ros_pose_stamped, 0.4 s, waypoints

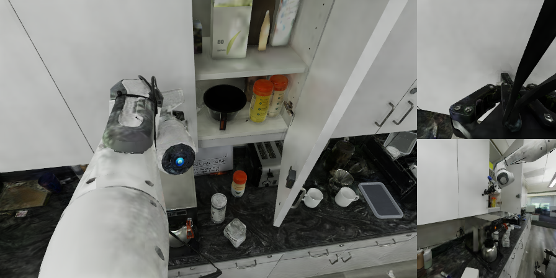R 720 146 690, 85 36 -38, 39 -92 1, 0. Camera 153 -60 1166, 70 6 -72, 9 -100 0
pose: {position: {x: 0.7200, y: 0.1462, z: 0.6901}, orientation: {x: -0.813, y: -0.169, z: -0.547, w: 0.108}}
gripper: {position: 0.0000}

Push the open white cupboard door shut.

pose: {position: {x: 0.6731, y: 0.1000, z: 0.6955}, orientation: {x: -0.800, y: -0.178, z: -0.561, w: 0.118}}
gripper: {position: 0.0005}
